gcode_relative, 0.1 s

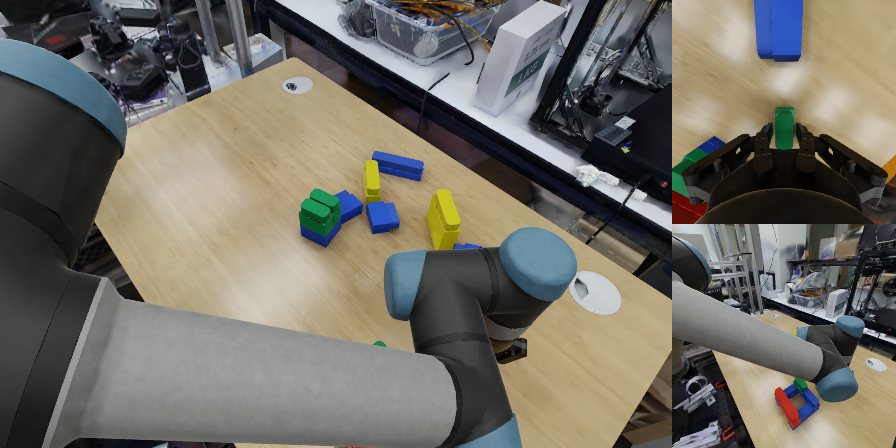R 650 -238 39, 0 0 -100, 63 -78 0, 38. Camera 349 -300 671, 35 51 -79, 82 -57 0

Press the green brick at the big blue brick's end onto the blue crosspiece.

G91 G1 X-0.1 Y-0.1 Z0.8 A-0.2 B-0.3 C-0.1 S0.0
